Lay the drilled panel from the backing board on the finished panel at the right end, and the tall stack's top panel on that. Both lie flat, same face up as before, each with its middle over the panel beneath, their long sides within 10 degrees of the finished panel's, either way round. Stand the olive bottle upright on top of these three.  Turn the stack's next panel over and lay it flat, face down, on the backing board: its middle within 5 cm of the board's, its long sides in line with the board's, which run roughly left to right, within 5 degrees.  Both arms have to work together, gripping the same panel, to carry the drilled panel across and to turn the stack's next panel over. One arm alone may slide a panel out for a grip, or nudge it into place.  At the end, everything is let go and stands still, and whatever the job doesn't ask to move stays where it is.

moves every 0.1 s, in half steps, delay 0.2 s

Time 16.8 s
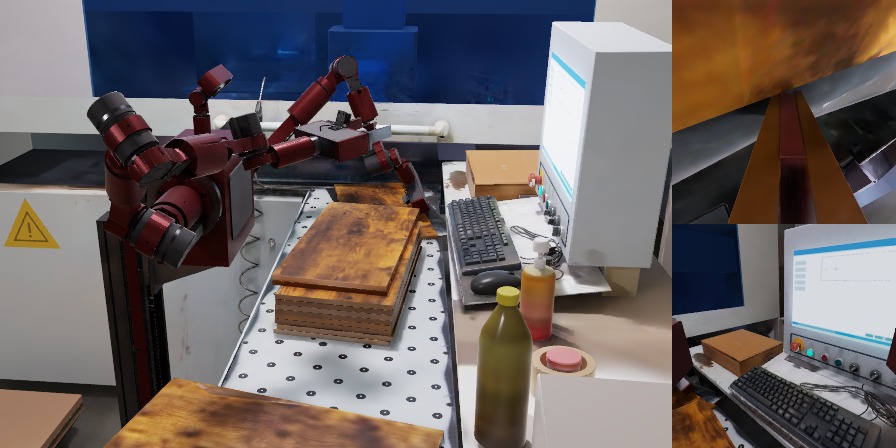C520 R524586646578489562561495421092e429573534 L574699843538574555481447583000e508578819

R505528576477484472500 L419500498502500518500
R500524566482488476500 L430502499502500516500
R500522558486490479500 L440502500501500514500
R499524568482486476500 L460500500501498510500
R500528580477484468500 L476500500501500506500
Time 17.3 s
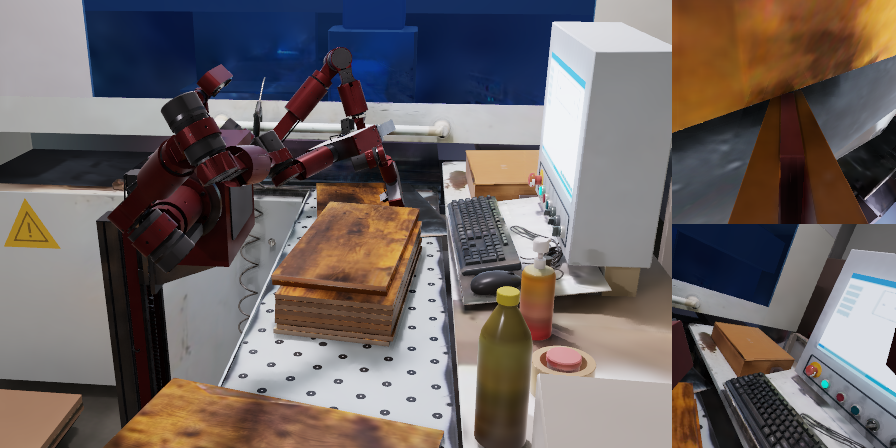C520 R526593667564484575565460436092e454576543 L554700842525579556491444583000e504573819

R500536600472482463500 L488500499
R497540615470480457500
R497540611470478459500
R498536599472480465500
R496528581479486470500
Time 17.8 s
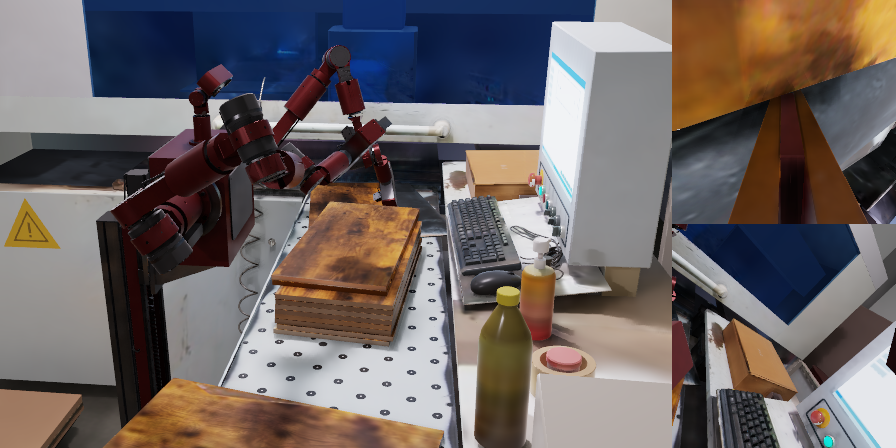C520 R526600692546485588554426459092e472579557 L549701842522580556493444582000e503572819

R496522565484488475500
R498516542488492485500
R498510524493496491500
R499504512
hold
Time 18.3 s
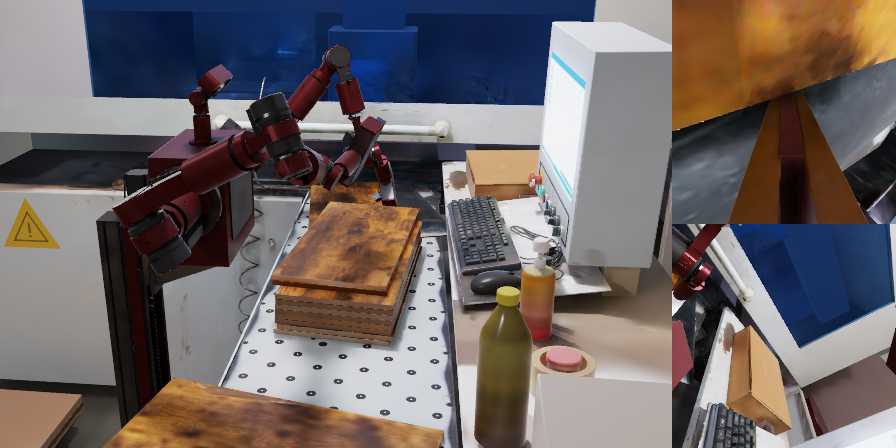C520 R525606709533491594539410478092e482581569 L549701842522580556493444582000e503572819

hold
hold
R494504505498498500500 L494500499
R489508511496496498500 L487500495
R474516525491492495500 L473500487498500502500
R461524536489490491500 L460500478
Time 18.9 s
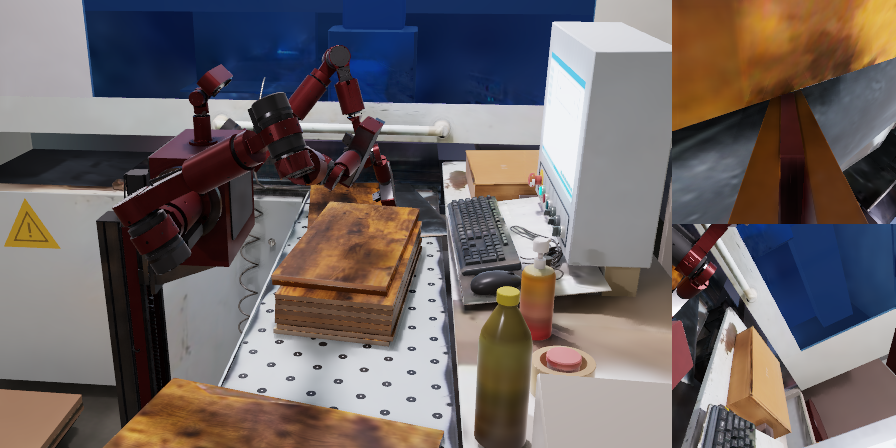C520 R525607711531492595537409480092e482581571 L548701842522580556494444582000e502571819

R447536551483486488500 L444500483500500502500
R436542563479482486500 L435500492500500504500
R425550572476478484500 L428500505
R419552576474476484500 L429500515
R419554578474476484500 L437500514
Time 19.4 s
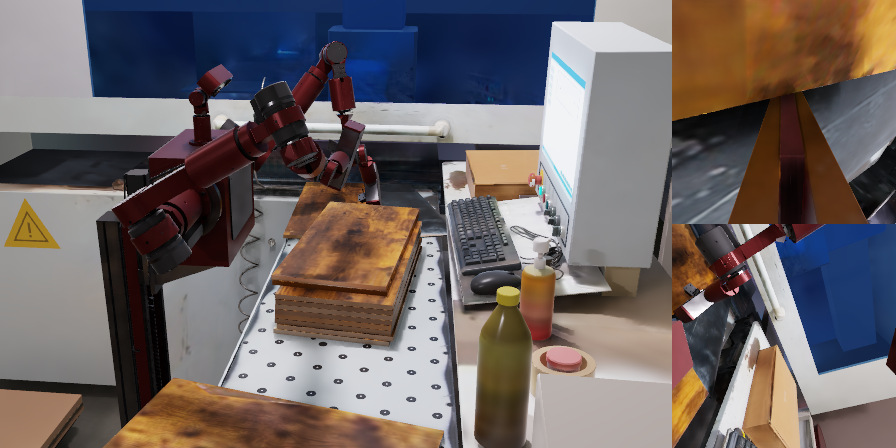C520 R512616723518504598530405498092e484577582 L535701839520580556495444583000e500569819

R421554578474478484500 L451500509500500502500
R419554576474478482500 L467500507
R419554576474478482500 L482500506
R424550570476478484500 L496492500500500500514
R426548567477478486500 L504484498500500500507
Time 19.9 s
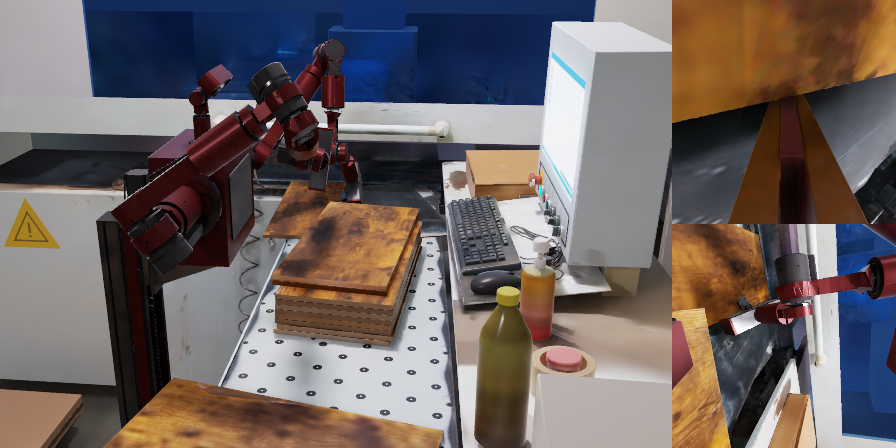C520 R491631744500527596512404527092e483571604 L521701842519581556496443582000e497568826

R445538554481484490500 L514466495500500500504
R454530543485488489500 L519450492500500500506
R468522527491492493500 L536446495498510498515
R480512518496494496500 L550446497498520496513
R493504509 L563462504495532494514
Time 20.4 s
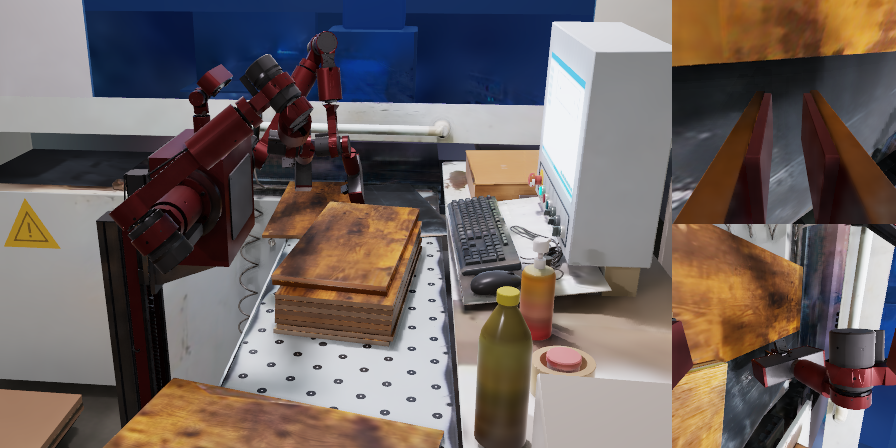C520 R475641758490544589497410544092e479569623 L523693841518581556497443582018e491562826

L573476509493544495511
L577480511493548495515
L577480509493548493512
L577480509491548493514
L581478510491548495512
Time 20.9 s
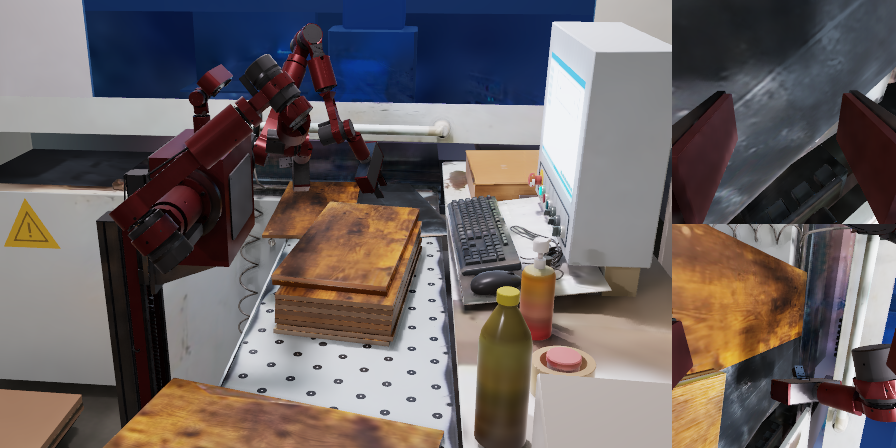C520 R474642760489545588495411545092e479569625 L541684843540582542526446580048e479559841

L581478510491548495515
L579478510491548493512e467518551
L569480509493542493512e481510528
L559482508493536495509
L537490506496526498505
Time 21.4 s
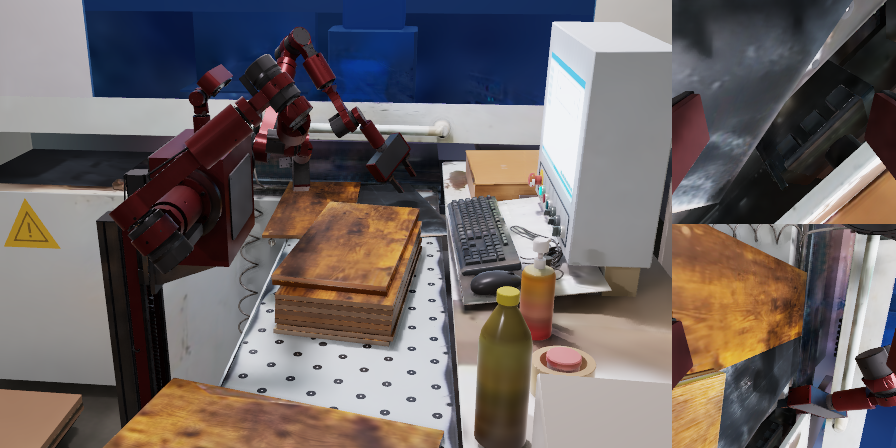C520 R474642760489545589495411545092e479569625 L562679845557581513557449565077e469564859

L522494502498516498500
L512496501500506498500
hold
hold
hold
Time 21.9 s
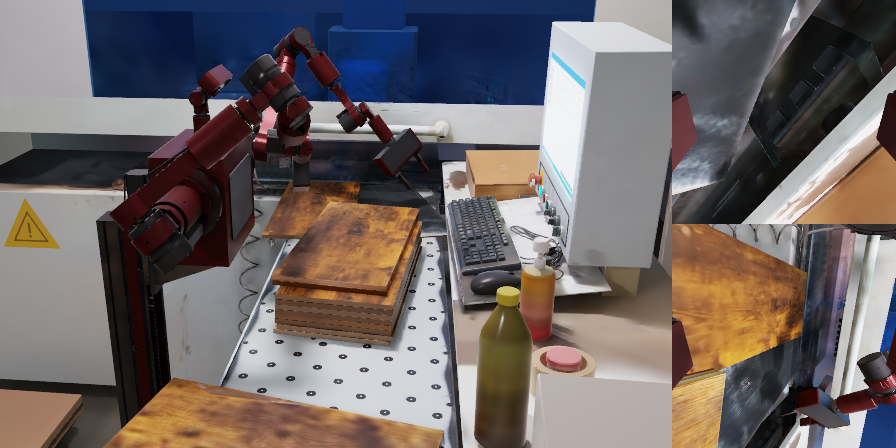C520 R474642760489545589495411545092e479569625 L570676846560580501566449555085e469563858

L502490496500502498500e497492492
L507460487495506494500e481480488
L508424475493510489500e460468486
L504388463490512483500e436458484
L494364454490518481500e414450480
L473348452490520481500e393448476
